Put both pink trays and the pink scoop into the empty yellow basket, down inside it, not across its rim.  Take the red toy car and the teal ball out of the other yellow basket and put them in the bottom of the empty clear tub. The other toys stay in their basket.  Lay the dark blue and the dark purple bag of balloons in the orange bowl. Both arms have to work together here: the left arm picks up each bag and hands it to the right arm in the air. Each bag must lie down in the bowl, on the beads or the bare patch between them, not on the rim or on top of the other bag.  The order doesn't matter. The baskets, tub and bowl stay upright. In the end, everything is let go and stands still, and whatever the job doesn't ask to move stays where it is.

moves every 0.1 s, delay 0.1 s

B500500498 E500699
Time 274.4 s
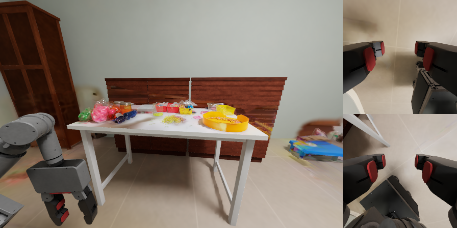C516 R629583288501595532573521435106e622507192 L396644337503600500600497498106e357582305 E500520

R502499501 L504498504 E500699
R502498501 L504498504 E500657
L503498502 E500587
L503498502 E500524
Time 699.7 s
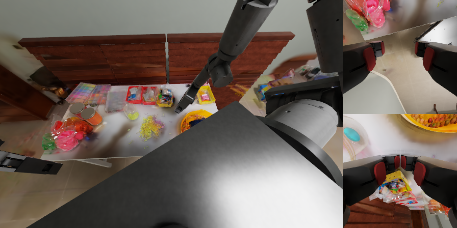C558 R511668366473595516452501412025e545498327 L371618265499600499597500477106e345551224 E468558

hold
hold
R500500500500500500513
R500500500500500500510
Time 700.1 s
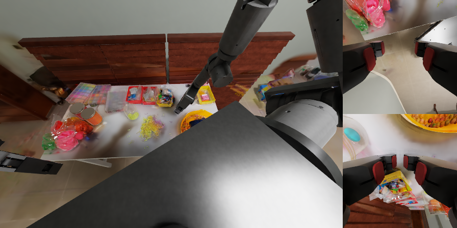C558 R511668366473595516452501412035e545498327 L371618265499600499597500477106e345551224 E468558

hold
R500500500500500500510
R500500500500500500509
hold
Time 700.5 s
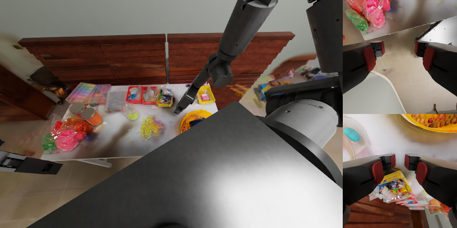C558 R511668366473595516452501412029e545498327 L371618265499600499597500477106e345551224 E468558

R500500500500500500511
R500500500500500500508
hold
R500500500500500500512
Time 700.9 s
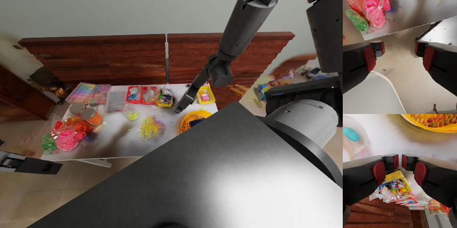C558 R510668366473595516452501412024e545498327 L371618265499600499597500477106e345551224 E468558

R500500500500500500508
hold
R500499500500500500511
R500500500500500500509
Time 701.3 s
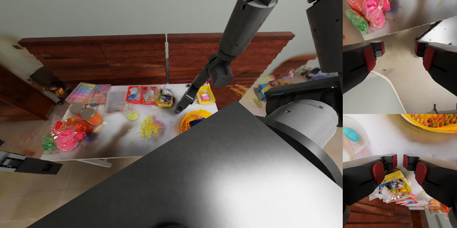C558 R511668366473595516452501412033e545498327 L371618265499600499597500477106e345551224 E468558

hold
R500500500500500500510
hold
hold
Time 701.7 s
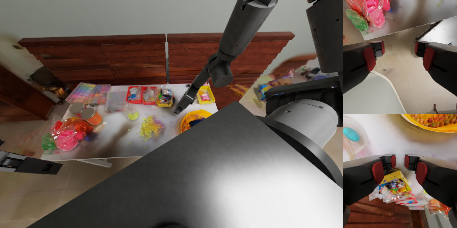C558 R510668366473595516452501412029e545498327 L371618265499600499597500477106e345551224 E468558

R500500500500500500511
R500500500500500500510
hold
R500499500500500500512
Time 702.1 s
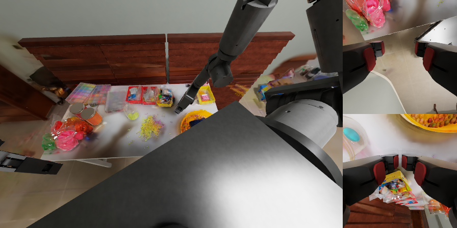C558 R510668366473595516452501412025e545498327 L371618265499600499597500477106e345551224 E468558

R500499500500500500508
R500501500
R500502500500500500511
R500502500500500500510
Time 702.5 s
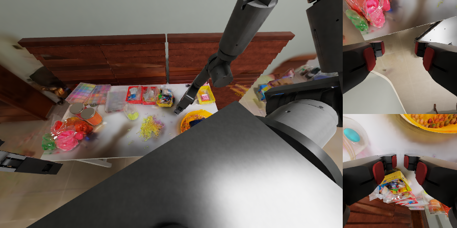C558 R511669366473595516452501412032e545498327 L371618265499600499597500477106e345551224 E468558

R500502500
R500500500500500500513
R500500500500500500500
R506500498500500498511
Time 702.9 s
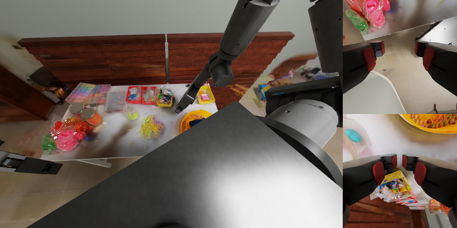C558 R511668366473595516452501412022e546497327 L371618265499600499597500477106e345551224 E468558

R502497499500500499521
Re505498502
R499500500500500500512
R500500500500500500508
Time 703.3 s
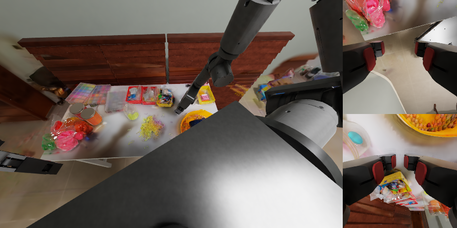C558 R512668365474595516452502412039e546497327 L371618265499600499597500477106e345551224 E468558

hold
R500499500500500500514
R500500500500500500510
hold
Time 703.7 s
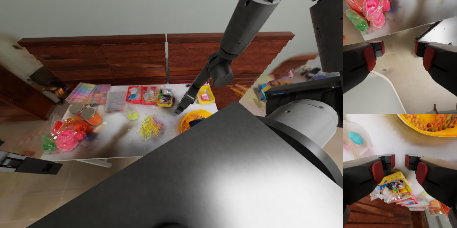C558 R512668365474595516452502412030e547497327 L371618265499600499597500477106e345551224 E468558

R500500500500500500515
hold
hold
R500500500500500500516
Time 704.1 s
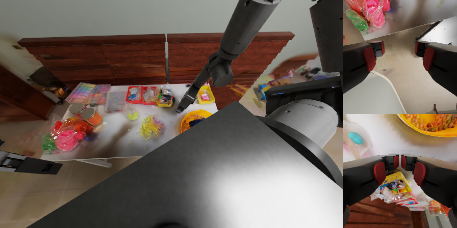C558 R512668365474595516452502412016e547497327 L371618265499600499597500477106e345551224 E468558

hold
hold
R500500500500500500517
hold
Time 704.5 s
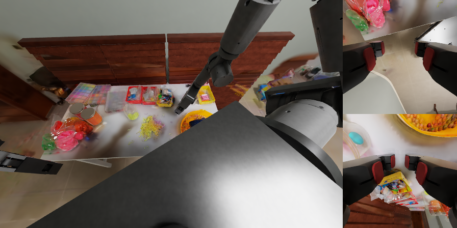C558 R512668365474595516452502412041e547497327 L371618265499600499597500477106e345551224 E468558

hold
R500500500500500500518
hold
hold
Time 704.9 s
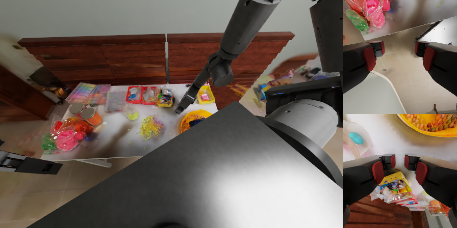C558 R512668365474595516452502412025e547497327 L371618265499600499597500477106e345551224 E468558

R500500500500500500518
R500500500500500500495
hold
R500500500500500500528
